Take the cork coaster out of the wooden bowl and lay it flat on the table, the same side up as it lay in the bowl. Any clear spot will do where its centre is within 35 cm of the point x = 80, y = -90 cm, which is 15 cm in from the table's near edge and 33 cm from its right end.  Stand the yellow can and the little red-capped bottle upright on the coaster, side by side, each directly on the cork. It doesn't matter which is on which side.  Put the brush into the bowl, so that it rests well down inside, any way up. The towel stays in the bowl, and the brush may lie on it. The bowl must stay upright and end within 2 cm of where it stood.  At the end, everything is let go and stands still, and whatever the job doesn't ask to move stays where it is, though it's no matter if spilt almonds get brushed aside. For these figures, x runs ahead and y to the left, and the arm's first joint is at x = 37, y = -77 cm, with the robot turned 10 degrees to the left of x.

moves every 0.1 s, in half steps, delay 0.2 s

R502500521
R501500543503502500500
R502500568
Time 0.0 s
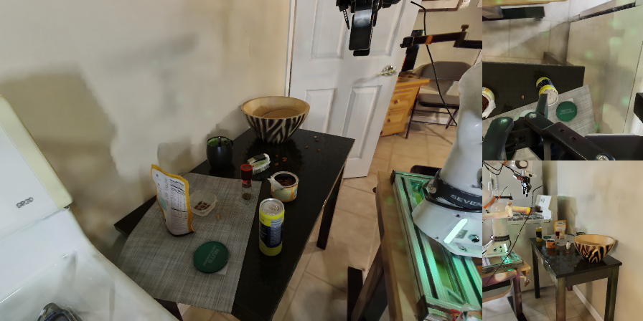C532 R543511336498598478455480413088e664459344

R504500590507502498500
R504500600507500498500
R507502602506500495500
R509500600506500495500
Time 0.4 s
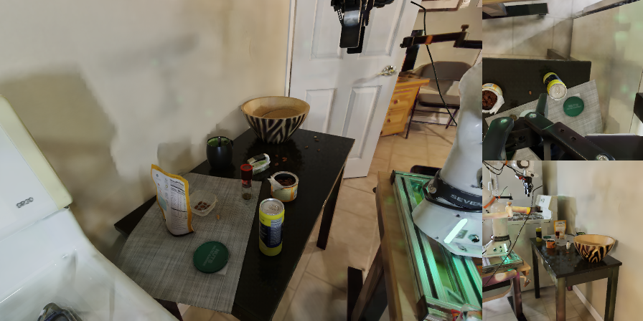C532 R543511344497598480453480414088e663459345

R509500600508500493500
R509496600508500493500
R509494600508500493500
R509490600506498495500
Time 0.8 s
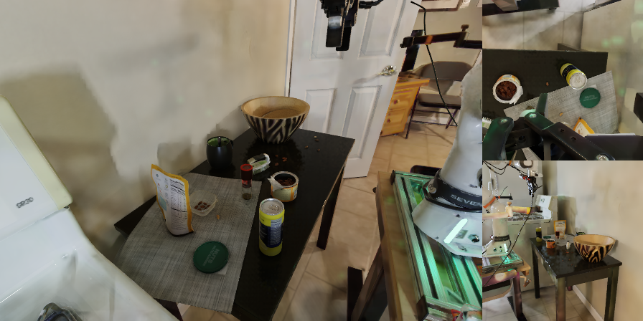C532 R543513360497598483451484414088e661458345

R506490601505498494500
R506488601506498492500
R506488601506500492500
R506490601506500492500
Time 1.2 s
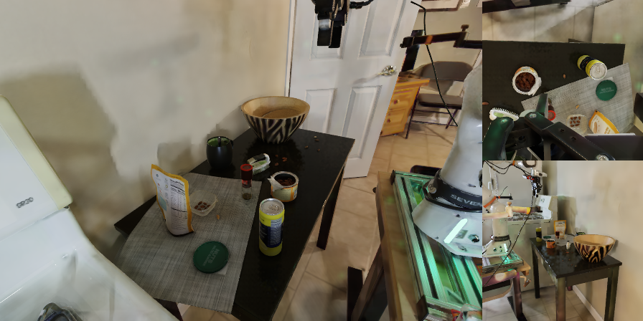C532 R544513374498599486450486415088e659457346

R506490601506500492500
R506490601506500492500
R505488602506500492500
R503488604508500493500
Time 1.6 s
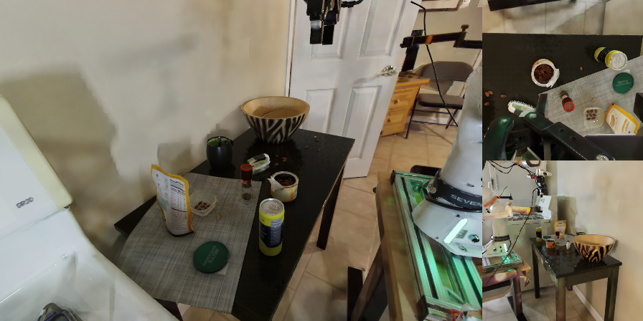C532 R545513386499599488448489415088e655455347

R503488604506500495500
R503488604506500495500
R501490604506498495500
R500490606506498495500
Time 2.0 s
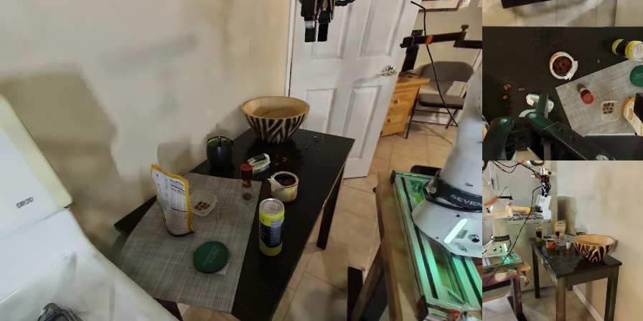C532 R546513400501600491446492416088e650454349

R498490605506500495500
R496490581506500495500
R495490575505498496500
R495490568507498498500
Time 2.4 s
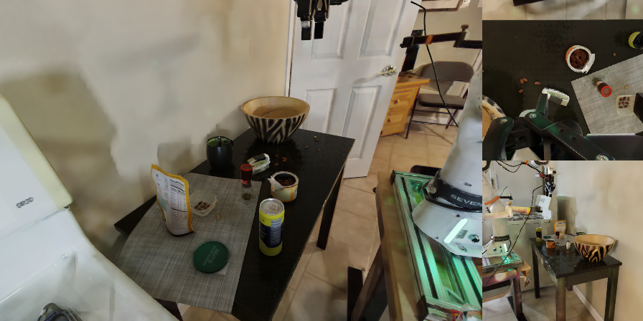C532 R547513412502600492445495416088e645452352

R496490566507498498500
R498490560507498498500
R498492553
R497492548
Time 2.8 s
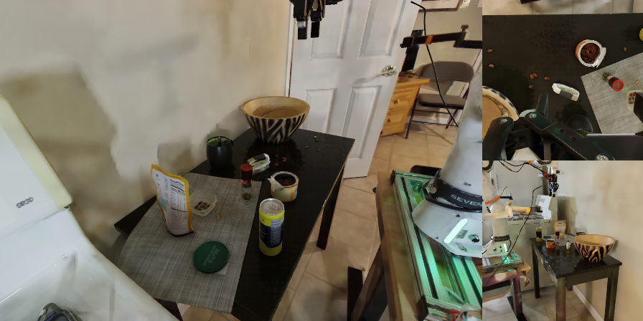C532 R546513420503600494445497417088e642451354

R498492543
R499490542
R498490540504498498500
R498490540
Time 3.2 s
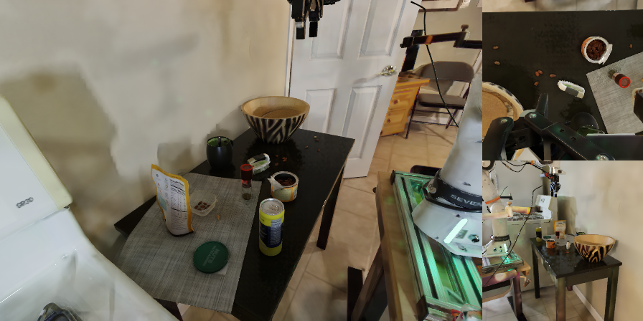C532 R546513424504600495445498417088e639451356

R499490536
R499492532
R500492524
R501492523
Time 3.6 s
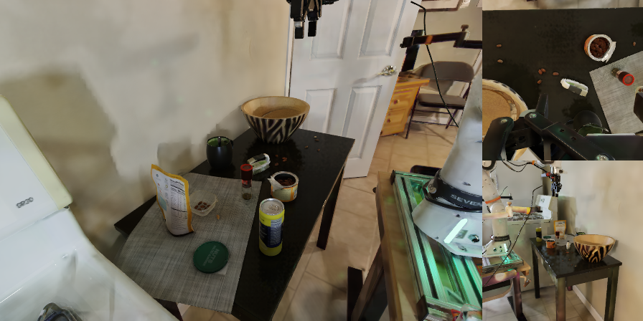C532 R546513428504600495444498417088e638451357

R500490520
R501490518
R501492516
R500496510
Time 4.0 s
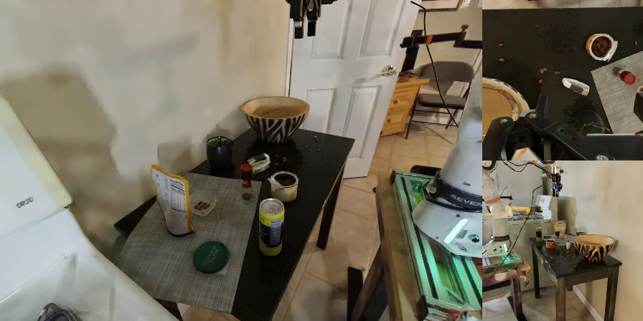C532 R546513429504600496445498417088e637451357

R501498506
hold
hold
R502500497
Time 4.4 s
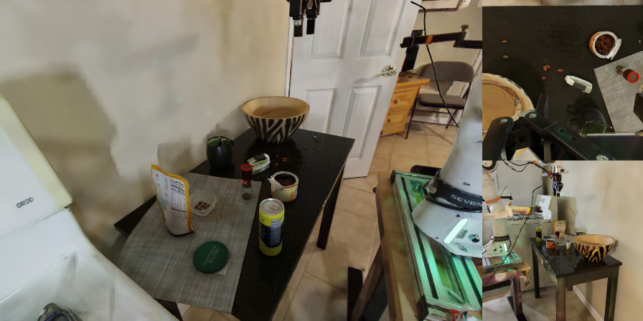C532 R546512431504600497445499416088e636451358

R502500497
R502500497
R502500497
R502500497
R502500497
R502500497
R502500497
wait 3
R501510516502500501495
R500522534502498501495
R499538556502496501489
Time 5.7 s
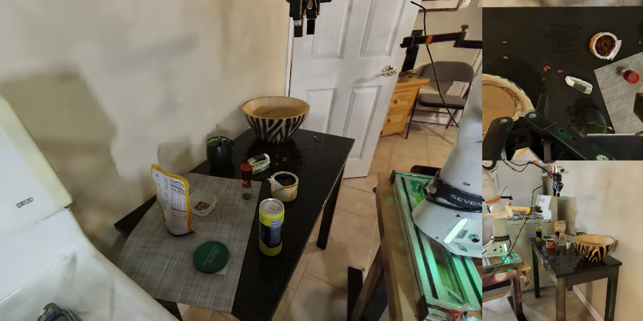C532 R546512431505600496445500416088e636450358

R493552574502494501494
R489562586503494502489
R487566589503494502494
R486564591503494502490
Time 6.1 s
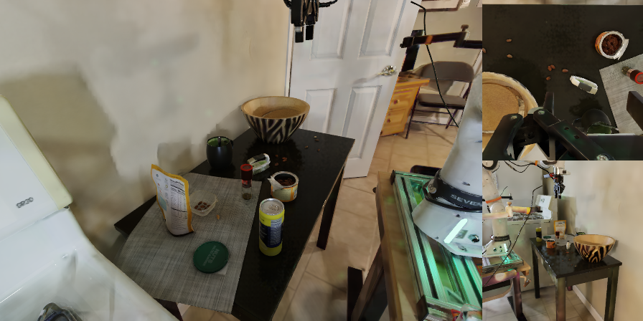C532 R547517438505600496447499415075e633450360

R487560589503494502495
R484556590502494504490
R484554590504494505494
R481554590502494507489
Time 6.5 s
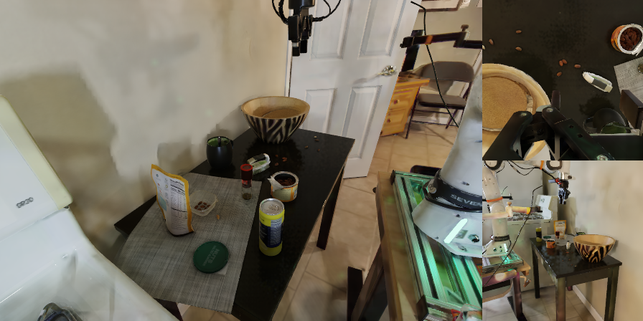C532 R547525449505600497449500414065e628451365

R480556589501494506494
R476556587500494507489
R475556588500494507494
R475556588500494507488
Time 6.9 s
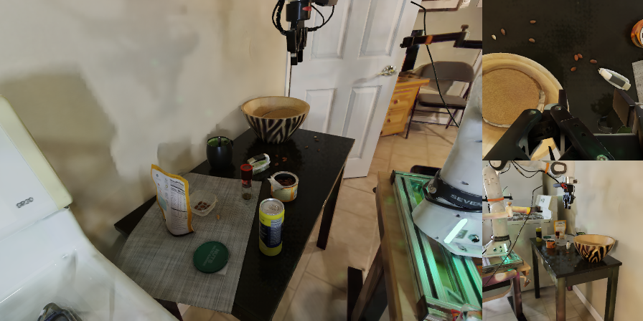C532 R548534462505600498452501412053e620452371

R476556591500494507494
R476556591500496507489
R477558592502496507494
R476558594502496507489
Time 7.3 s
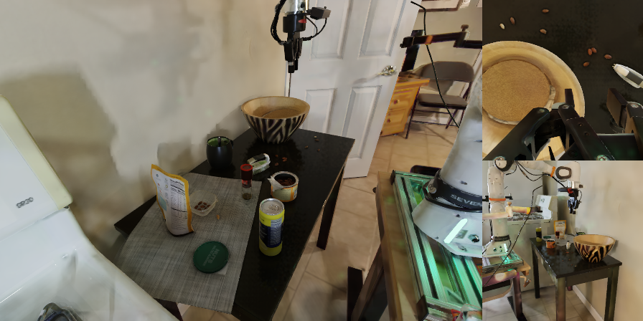C532 R547541472505600498455500411040e613454376

R476558594502494507494
R476556594501494508489
R478556595501496508494
R479556596502496507489
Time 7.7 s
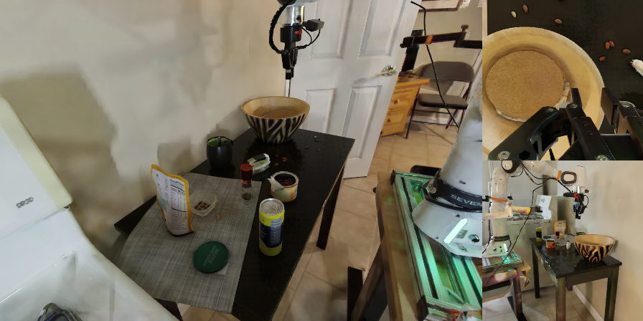C532 R547549483504600498458500409027e606458384

R479556596502496507494
R478558598502496507490
R477556597502496507494
R477542575502496507495
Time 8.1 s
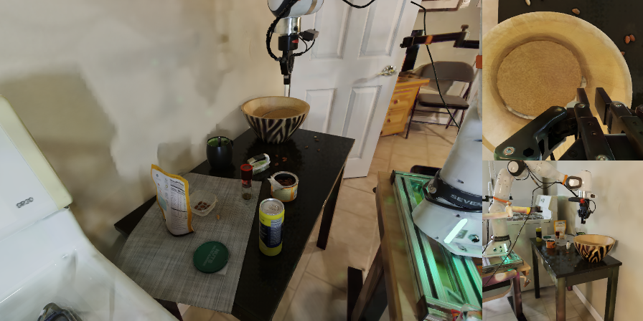C532 R547557495504600498460500408015e599464392

R477538570502496507494
R475532561502498507494
R476528557501498508500
R476526550501498508500
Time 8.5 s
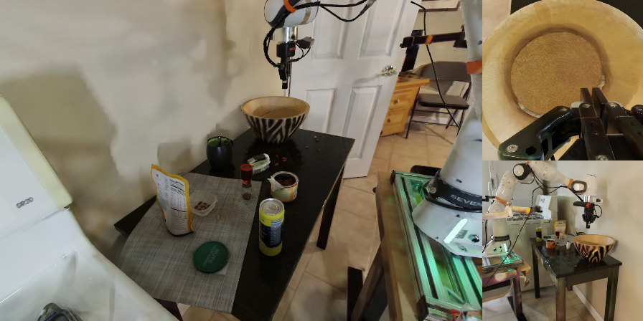C532 R547564504504600499463500407006e594470399

R478524544501498508495
R480520537501500508495
R481516533501500508500
R482514529501500508500
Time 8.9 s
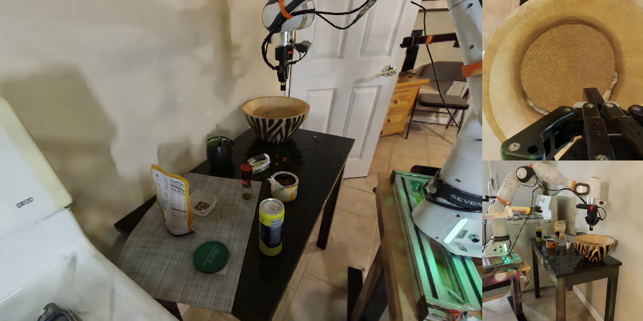C532 R546567510504600499464501407001e592475403

R482512529501500508500
R483514527500500507500
R482512524500500507500
R483510520500500507500
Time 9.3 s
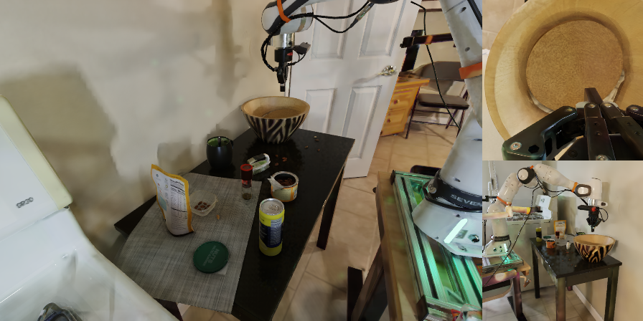C532 R546569513503600500465501406000e591477405

R483506513500502507500
R484504508500502507500
R484502505499502509500
R484502505499502509500
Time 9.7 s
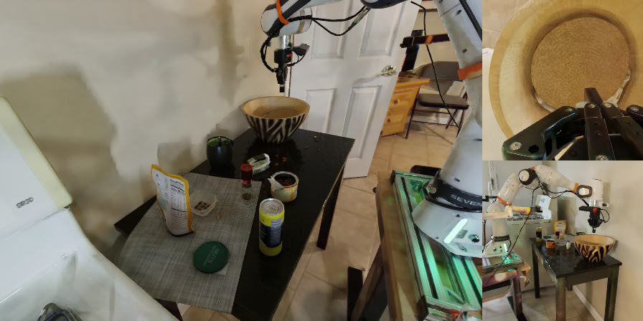C532 R545570515504600500465502406000e591479407

R488502506500502507500
R492502507
R496502505
R498502503
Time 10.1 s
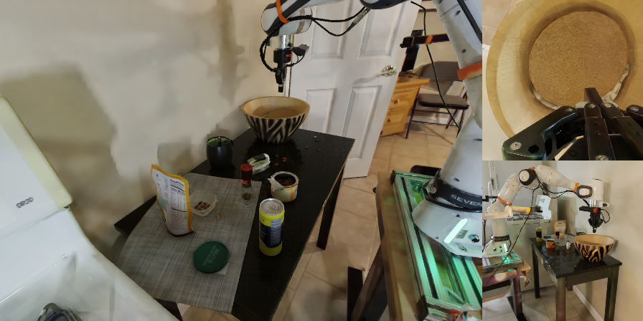C532 R544570515500600499464500407000e591479407

hold
hold
hold
hold
hold
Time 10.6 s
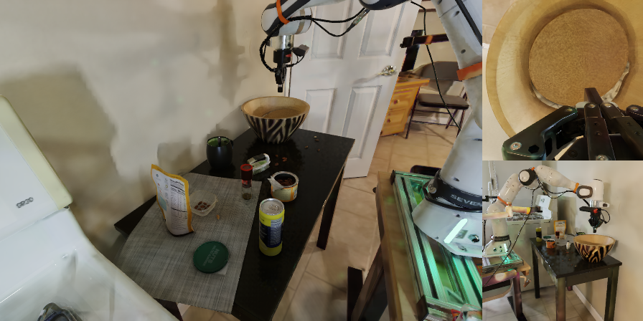C532 R543570516500600500464499407000e591480408

hold
hold
R505516514502502497500
R510532530506506495500
R516548546509508494500
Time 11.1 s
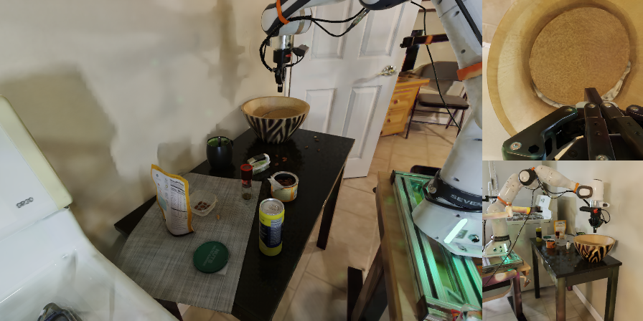C532 R543570516500600500464500407000e591480408

R521560560513512492500
R523562566514514491500
R523562571515516489500
R519562569515516489500
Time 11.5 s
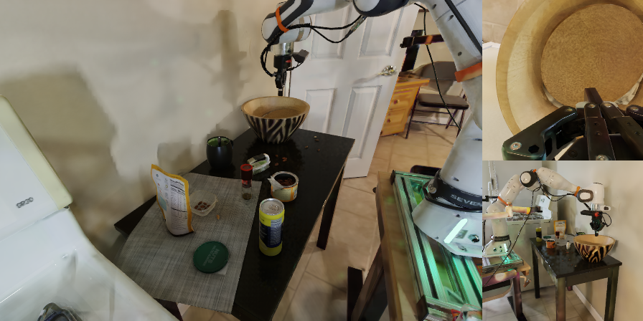C532 R545577521500600504463504407000e590483410

R518562567515516489500
R514564552514514491500
R510566537511512491500
R503558517509510491500
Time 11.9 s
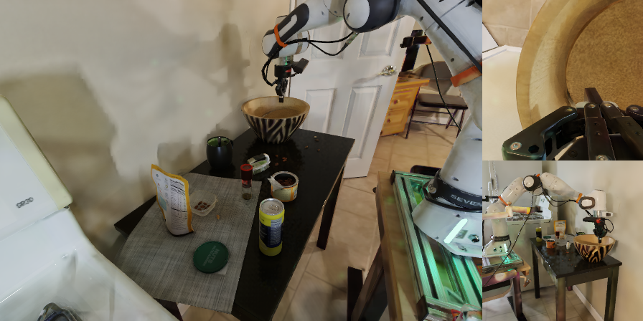C532 R547588530503599510458510410000e588490415

R499550502506508492500
R493540490505506494500
R489532482504506495500
R488532472502506494500
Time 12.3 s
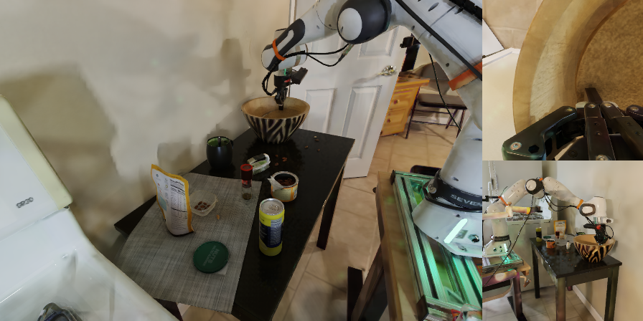C532 R547598532505599513456513411000e586496417

R491540464502506494500
R492548460500504493500
R495556456499504494500
R495558459499506494500
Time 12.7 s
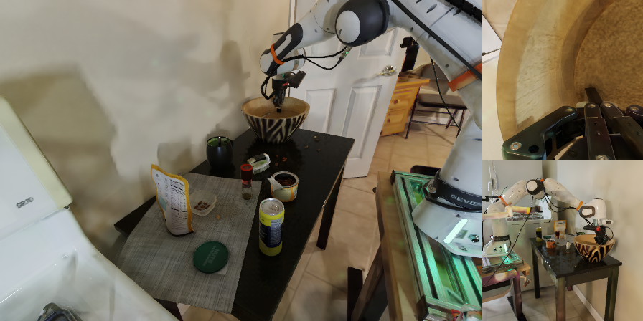C532 R545601531504599514456515411000e584497416

R498554466501506496500
R500550473501506496500
R499546477501506496500
R503532482501506496500
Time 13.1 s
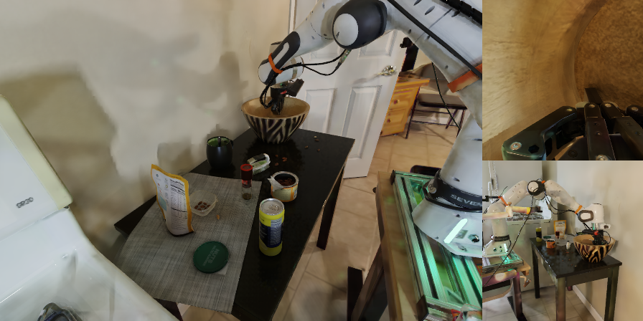C532 R544610526505599513456514411000e583498416

R505520486501506496500
R505488486501504496500
R506464485501504496500
R504422481501504496500
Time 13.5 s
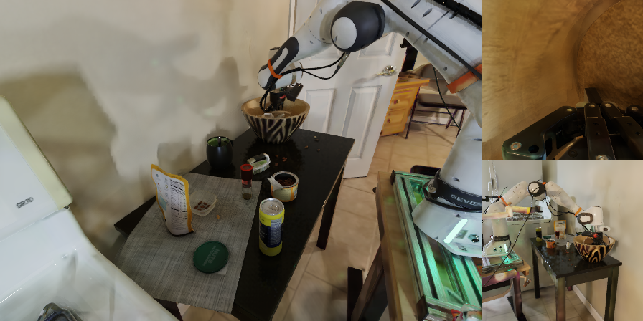C532 R543613526505599514456515411000e582499416

R502384477501504496500
R499354460504502495514
R500342443506500492510
R498362422511494491526
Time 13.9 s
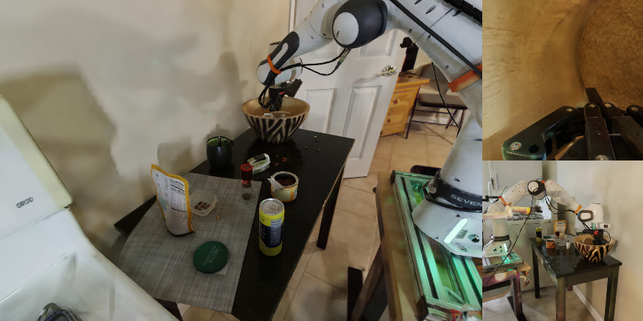C532 R541605527504599516457516411001e582496414

R498386407515492489517
R502420395519490491526
R507442391520488493515
R516464386519488494507
